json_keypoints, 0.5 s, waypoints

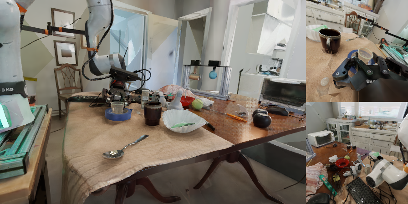R 361 -32 62, -25 -91 -34, -95 17 25, 55. Camera 197 -658 236, 46 86 -23, 89 -46 6
{"arm": {"points": [391.5, 77.5, 102.2, 397.1, -38.0, 52.7, 325.7, -25.1, 71.2]}}

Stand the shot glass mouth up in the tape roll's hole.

{"arm": {"points": [393.2, 76.4, 101.2, 381.0, -36.0, 57.5, 347.6, -30.3, 66.1]}}
